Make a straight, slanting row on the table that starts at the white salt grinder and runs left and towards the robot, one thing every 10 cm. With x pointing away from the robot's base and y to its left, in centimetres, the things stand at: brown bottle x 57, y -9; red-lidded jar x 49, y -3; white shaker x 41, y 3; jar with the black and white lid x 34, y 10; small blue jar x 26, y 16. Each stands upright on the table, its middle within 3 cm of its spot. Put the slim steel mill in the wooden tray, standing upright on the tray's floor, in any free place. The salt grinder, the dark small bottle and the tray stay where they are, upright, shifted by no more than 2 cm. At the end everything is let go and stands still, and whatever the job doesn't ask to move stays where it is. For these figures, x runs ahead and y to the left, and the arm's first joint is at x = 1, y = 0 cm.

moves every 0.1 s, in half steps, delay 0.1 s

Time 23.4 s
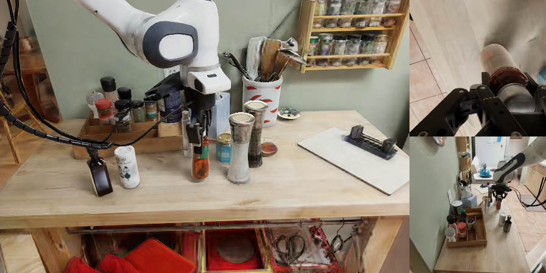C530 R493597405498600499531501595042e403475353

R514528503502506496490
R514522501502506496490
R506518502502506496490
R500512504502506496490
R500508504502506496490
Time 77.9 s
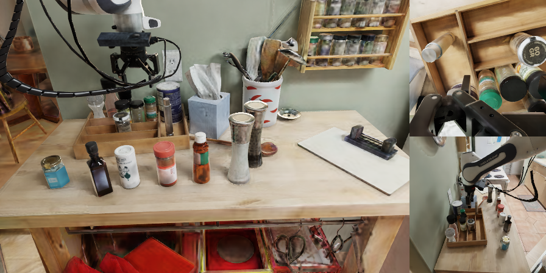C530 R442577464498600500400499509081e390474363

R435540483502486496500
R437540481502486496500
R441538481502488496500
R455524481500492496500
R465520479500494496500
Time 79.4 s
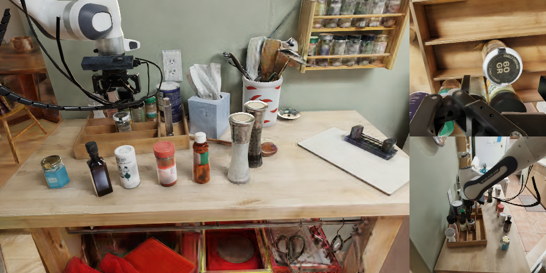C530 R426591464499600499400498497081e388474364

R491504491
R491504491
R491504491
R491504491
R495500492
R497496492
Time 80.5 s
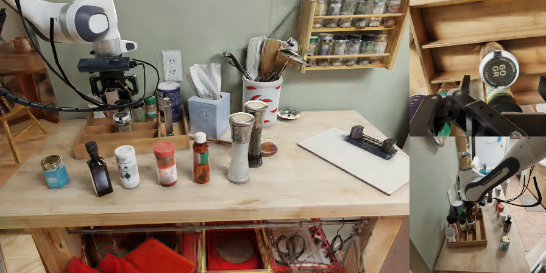C530 R425592463500600500400500499081e387473363

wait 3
R504512502
R504522502
R504542504
R506558506
R507566509
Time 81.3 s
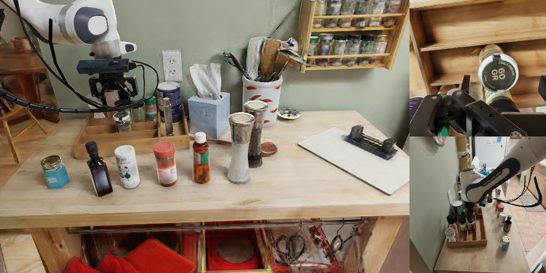C530 R424595462500600500400500499081e387474364

R507568511
R507558513
R509548513
R509532511
R509520511
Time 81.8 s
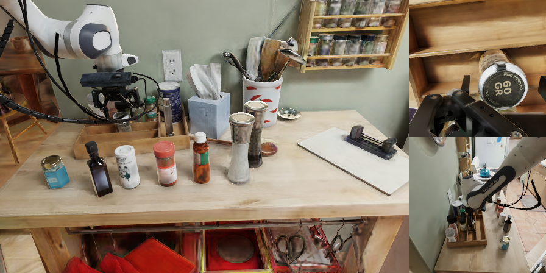C530 R424603462500600500400500499081e389476367

R507514509
R507510509
R507510509502500500460
R507510509500500500460
R508510507500500500460
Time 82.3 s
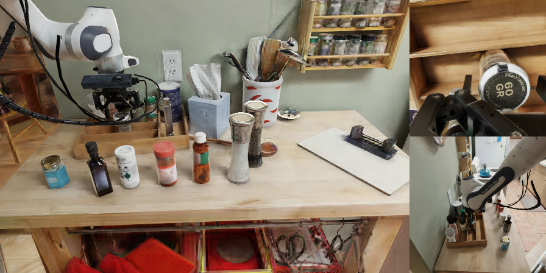C530 R425604463500600500400500499067e390476368

R506508506500500500460
R505504508500500500460
R504506506500500500460
R504506506500500500460
R504506506
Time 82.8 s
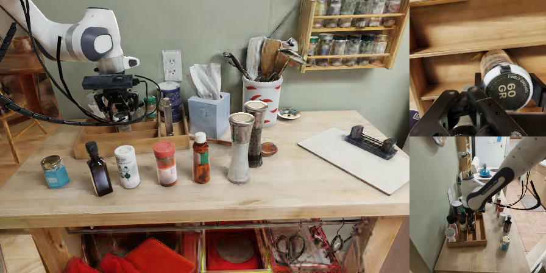C530 R425604463500600500400500499057e390476368

R504506506
R504504506
R504504506
R504498506
R504490506
R504470506
R504450506
R504422506
R502398506
R498406504
R492420501
R486442497
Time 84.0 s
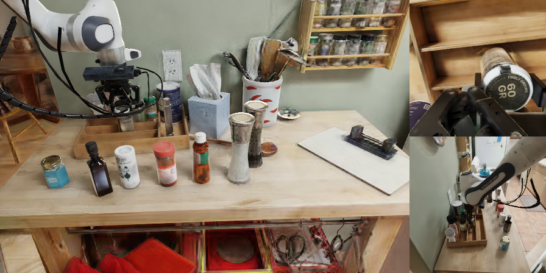C530 R427597464501600500400501500057e389475366

R484458495
R484464495
R484466495
R482468495
R483476493
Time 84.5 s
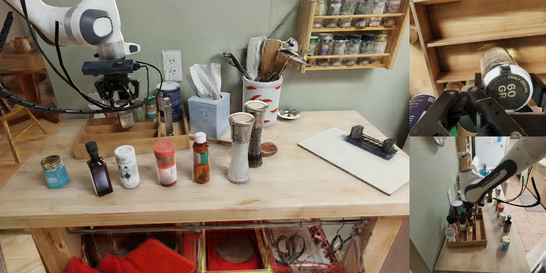C530 R427593465502600500400502500057e388474365

R487488491
R495500492
R499508492
R500512494
R502510494
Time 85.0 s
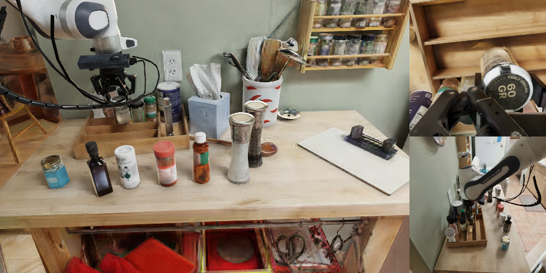C530 R425590464500600500400500499057e387473363

R504508498
R504504500
R504502502
R504502504
R504502504
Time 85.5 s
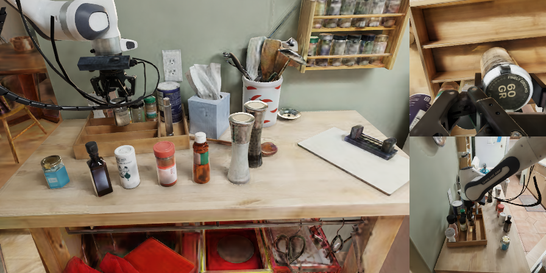C530 R425591463500600499400500499057e387473363

R504502504
R502502504
R502502504
R502502504
R502502504
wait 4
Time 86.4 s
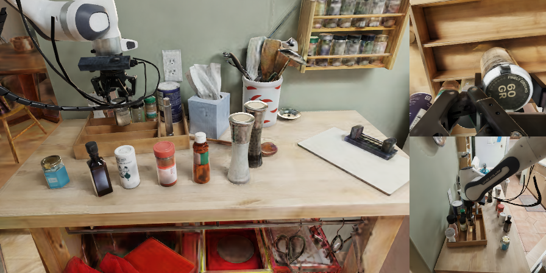C530 R425591463500600500400500499057e386473362

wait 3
R499488488
R496478476
R492468447
R486460421
R483458406
R480462392500498500490
R479468384500494500490
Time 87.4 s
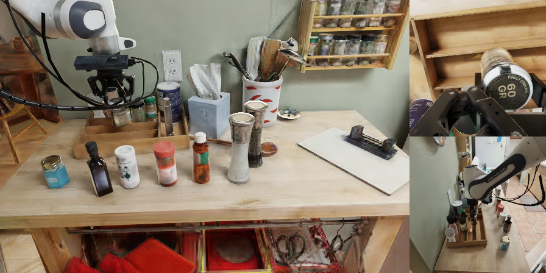C530 R425588455499600500400499498057e383470356

R477476378498494498490
R479484376500492498490
R479492378500490498490
R481496382502490498490
R483504386502490498490
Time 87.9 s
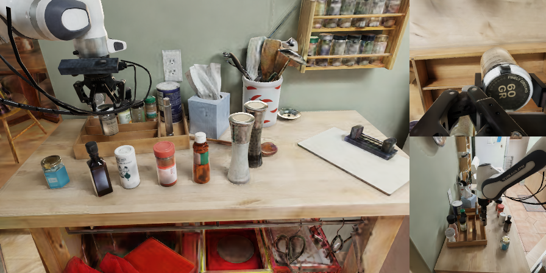C530 R422587438499600499400498493057e375467344

R484512390502490496490
R484516394502490496490
R486528401502490496490
R485538405504490498490
R487544413504490498490
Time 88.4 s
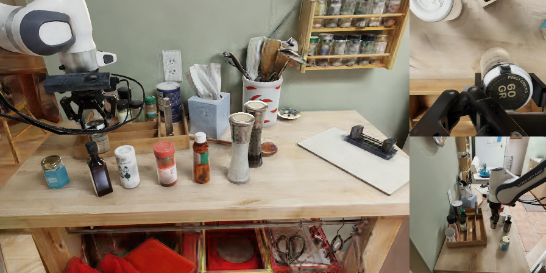C530 R420592420499600499401499487057e369466333

R491530435504494498490
R492532453502496498490
R494530469
R498532478502496498490
R499532482
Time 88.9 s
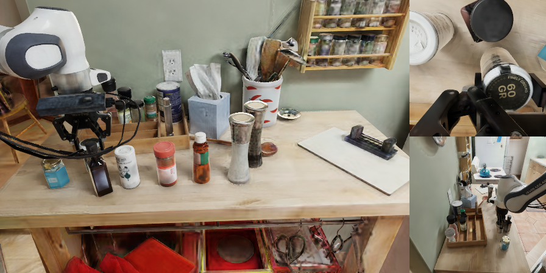C530 R418600410499600499401499483057e367466329

R501524488
R503524492
R502522496
R504522498
R504522498
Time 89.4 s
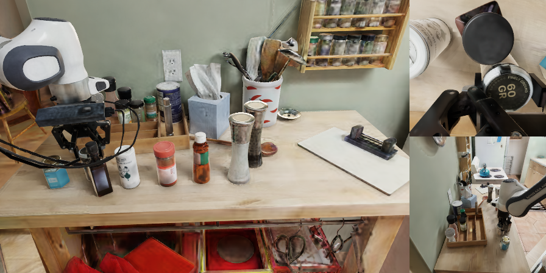C530 R418605408500600500402500482057e368466331

R504520500
R500514498
R494508496
R494508494500500500526
R494508494500500500526
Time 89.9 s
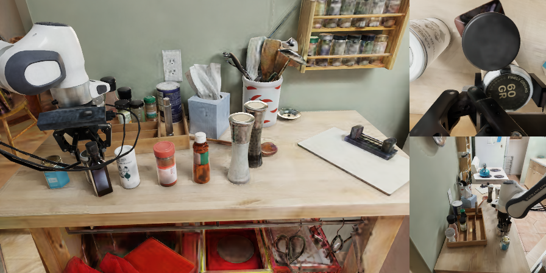C530 R418606408500600500402500482057e369466332

R494508494500500500526
R494508496500500500518
R494506496500500500509
R496504498
R496502500
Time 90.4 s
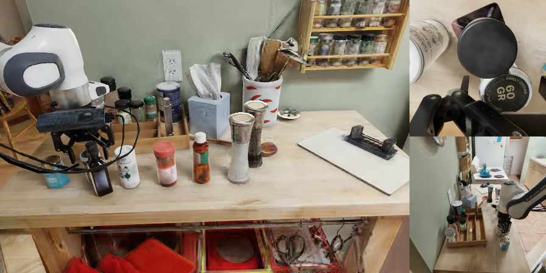C530 R417607407500600500402500482082e369466332

hold
hold
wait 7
R500468500
R500438500
R500408500500500500506
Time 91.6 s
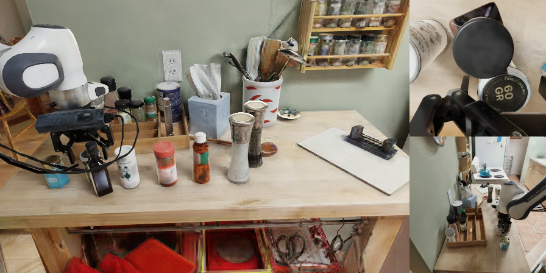C530 R417606408500600501402500482082e368466330

R498386498498500500506
R498376496
R499374492
R499408490
R499442488
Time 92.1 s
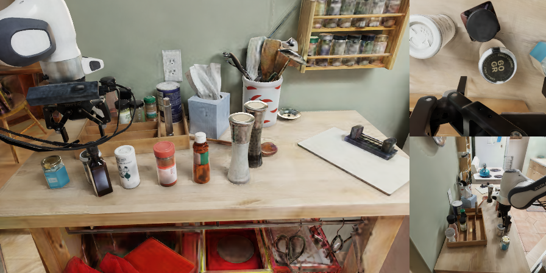C530 R417590409501600501402501481088e361467321

R499470486
R499486486
R501490488496502504500
R501490488
R503490492
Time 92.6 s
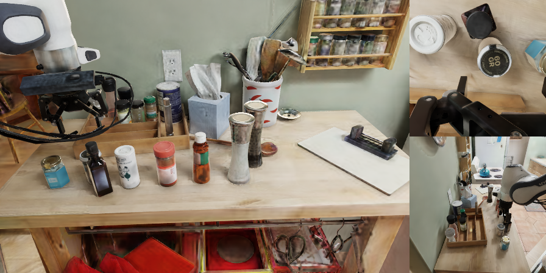C530 R417586408501600501402501481088e358468316

R504490494
R504492498
R502496498
hold
hold
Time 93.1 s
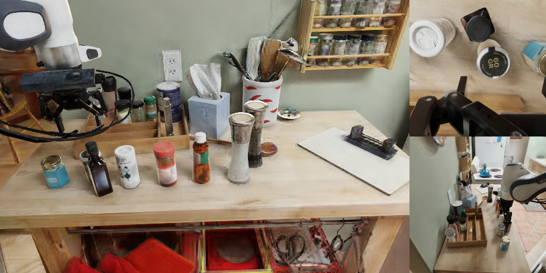C530 R417584407499600501402499482088e358469316

hold
hold
hold
hold
hold
hold
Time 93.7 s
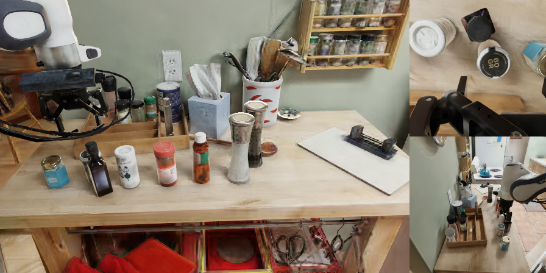C530 R417584407500600500402500482088e358469316

hold
hold
hold
hold
hold
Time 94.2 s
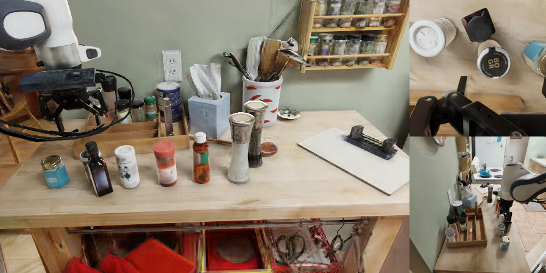C530 R417584407500600500402500482088e358469316

hold
hold
hold
hold
hold
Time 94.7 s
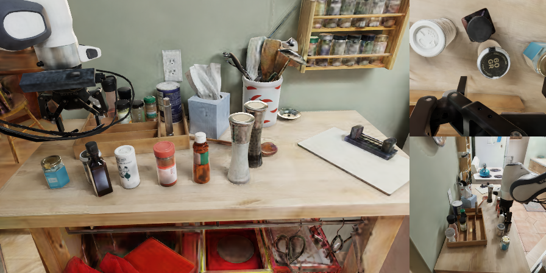C530 R417584407500600500402500482088e358469316

done
